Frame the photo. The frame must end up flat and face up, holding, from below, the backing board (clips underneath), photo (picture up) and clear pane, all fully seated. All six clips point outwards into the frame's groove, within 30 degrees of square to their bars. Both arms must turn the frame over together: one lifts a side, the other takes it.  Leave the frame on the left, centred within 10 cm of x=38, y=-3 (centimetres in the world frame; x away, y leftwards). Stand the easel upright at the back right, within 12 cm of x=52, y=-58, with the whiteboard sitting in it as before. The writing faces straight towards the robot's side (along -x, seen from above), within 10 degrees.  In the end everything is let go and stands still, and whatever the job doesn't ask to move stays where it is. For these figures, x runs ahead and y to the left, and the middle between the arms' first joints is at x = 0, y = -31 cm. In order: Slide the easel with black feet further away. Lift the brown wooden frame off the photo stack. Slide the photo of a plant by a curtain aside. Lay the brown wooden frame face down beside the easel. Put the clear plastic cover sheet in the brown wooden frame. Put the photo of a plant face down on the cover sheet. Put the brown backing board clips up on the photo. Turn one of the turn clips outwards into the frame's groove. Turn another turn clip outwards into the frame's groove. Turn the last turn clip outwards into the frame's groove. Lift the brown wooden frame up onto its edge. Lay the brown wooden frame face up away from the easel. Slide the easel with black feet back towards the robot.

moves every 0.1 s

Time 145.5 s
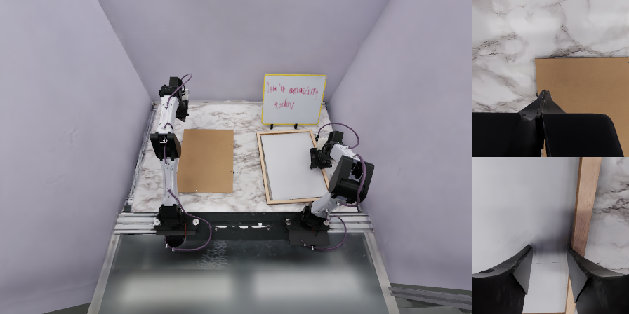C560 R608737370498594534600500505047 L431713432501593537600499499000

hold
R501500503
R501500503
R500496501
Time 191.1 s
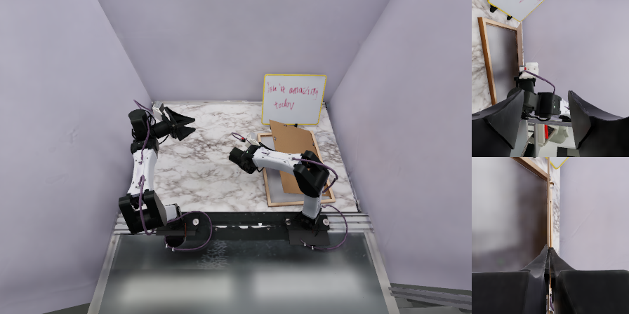C560 R550703374558530575545411501002 L457657380579511560513401501059

R502511496496503498499
R502510496496503499499
R503509496496503499499
R503509496496503499499
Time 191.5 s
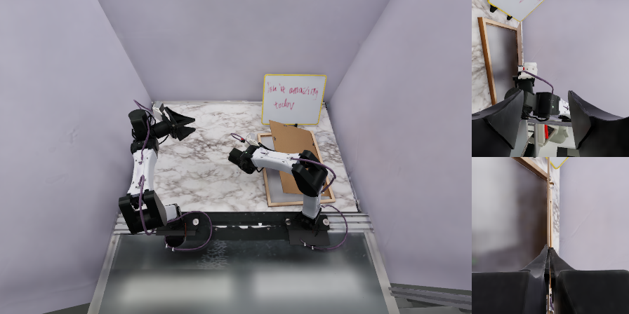C560 R550704374559530575544410501002 L457657380579511560513401501059

R503509496496503500499
R503508496496503500499
R503507496496502500499
R503506496496502501499
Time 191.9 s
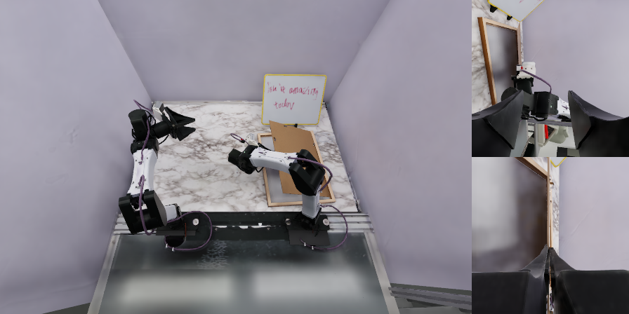C560 R550705374560530574543410501002 L457657380579511560513401501059

R503505497496501501499
R502505497497501501499
R501505497497501501499
R501505497497500501499
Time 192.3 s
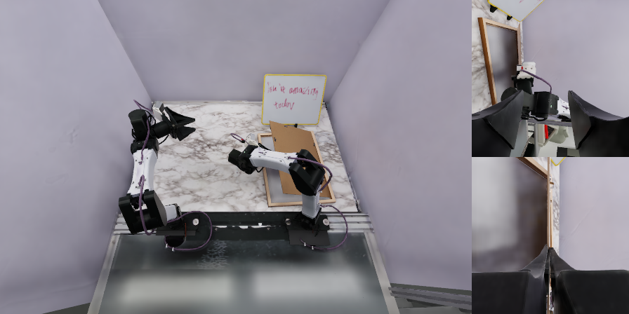C560 R550705374560530574544410501002 L457657380579511561513401501059

R501504498
R501504498
R501503499
R500503499
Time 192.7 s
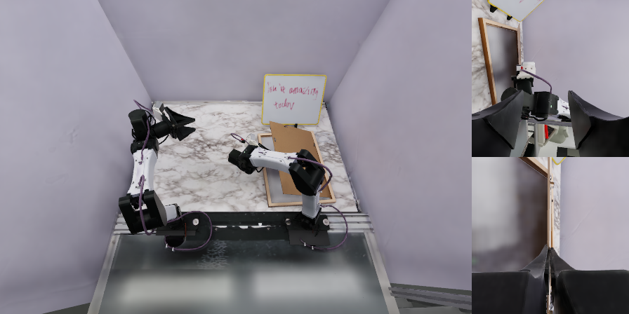C560 R550705374560531573544410501002 L457657380579511561513401501059

R501502499
hold
hold
hold
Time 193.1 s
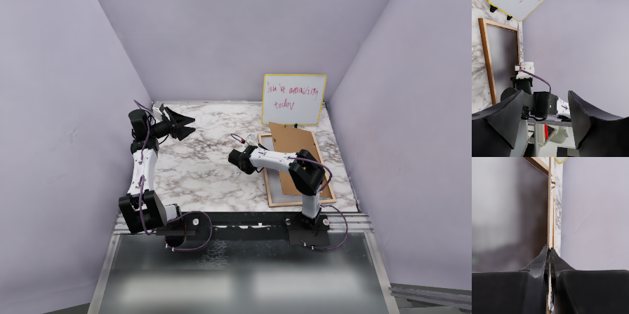C560 R550706373560532573544410503003 L457657380579511560513401501059

R501498500
R501497500
R501497500
R501497500
R500497499500501499498
R499497498
R498497498500502499498
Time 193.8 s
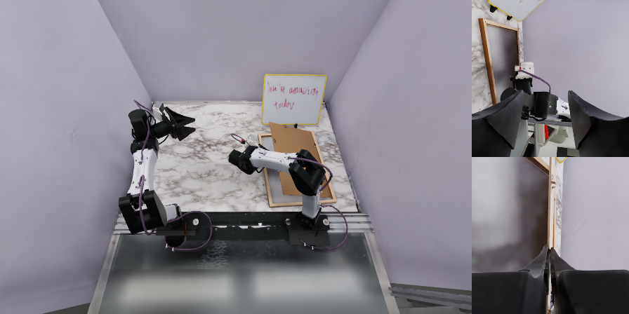C560 R550706373560533573544410503003 L457657380579511561513401501059

R497497499
R495498500
R492500502501502499498
R492501503
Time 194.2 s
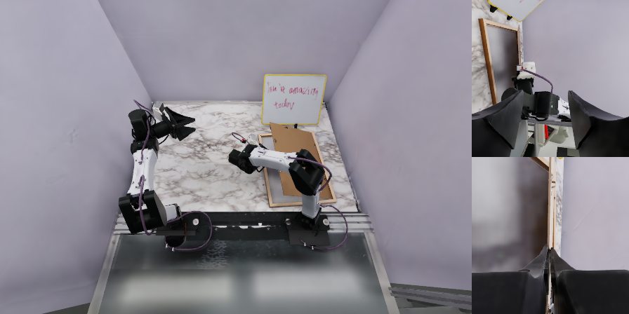C560 R550706372562534571545411503003 L457657380579511561513401501059

R493501503
R494500502
R494500502
R493498504504499499499
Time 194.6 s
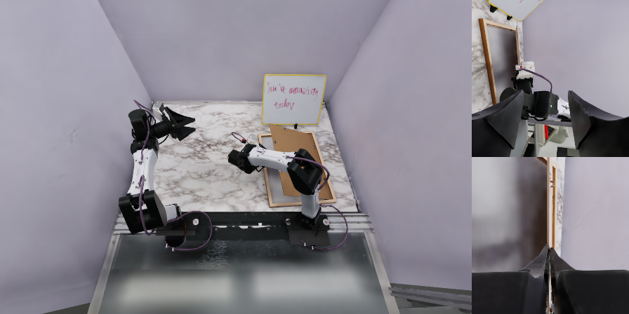C560 R550706372563535570545411504002 L457657380579511561513401501059

R493498505504499499499
R493498505504499499499
R494497504504499499499
R495496504504499500499
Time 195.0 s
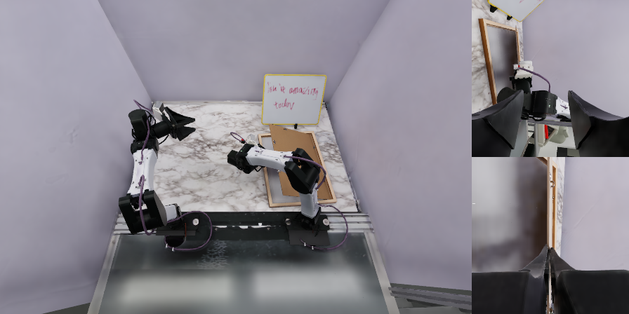C560 R549707372563535569544410504002 L457657380579511561513401501059

R496496503504498500499
R497495504504499500499
R498496504504499500499
R498496504503499500499
R499496504503499500499
R499496504503499500499
R499496503503499500499
